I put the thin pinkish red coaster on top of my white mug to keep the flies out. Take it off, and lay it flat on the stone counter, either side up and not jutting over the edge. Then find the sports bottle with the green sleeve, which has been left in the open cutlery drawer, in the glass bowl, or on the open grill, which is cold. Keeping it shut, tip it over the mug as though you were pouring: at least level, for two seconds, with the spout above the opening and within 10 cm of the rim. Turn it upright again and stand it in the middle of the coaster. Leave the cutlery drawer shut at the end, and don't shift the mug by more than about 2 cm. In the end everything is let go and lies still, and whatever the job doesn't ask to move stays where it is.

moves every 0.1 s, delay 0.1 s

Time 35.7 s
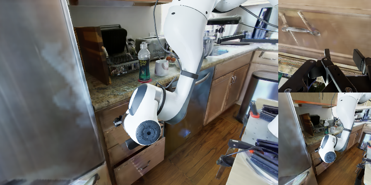C528 R479608389472546584410518460054e566483360

R499497500501500501533
R499498500501500500524
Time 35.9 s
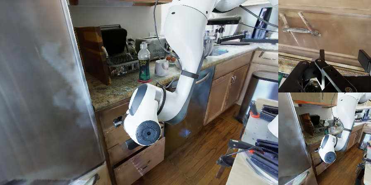C528 R479607389472545584410518460067e566483360

R500498500501500500516
R500499500500500500508
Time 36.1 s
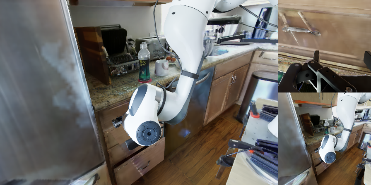C528 R479607389472545585410518460087e566483360

hold
hold
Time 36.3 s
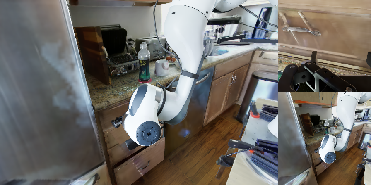C528 R479607389472545585410518460087e566483360

hold
hold
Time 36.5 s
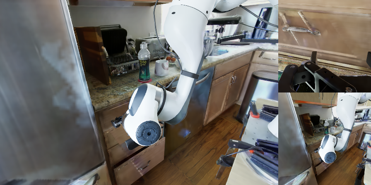C528 R479607389471545585410518460087e566483360

hold
hold
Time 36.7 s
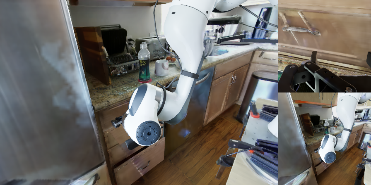C528 R479607389471545585410518460087e566483360

hold
hold
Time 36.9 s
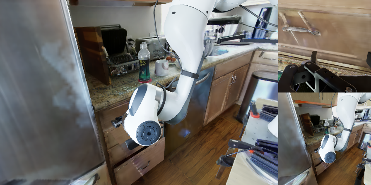C528 R479607389471545585410518460087e566483360

hold
hold
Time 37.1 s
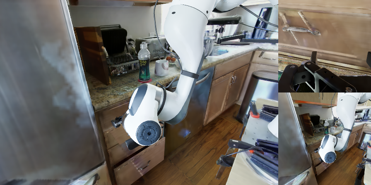C528 R479607389471545585410518460087e566483360

hold
hold
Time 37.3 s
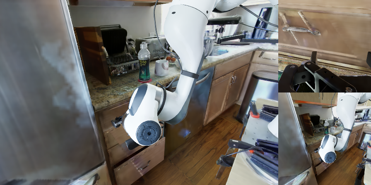C528 R479607389471545585410518460087e566483360

done
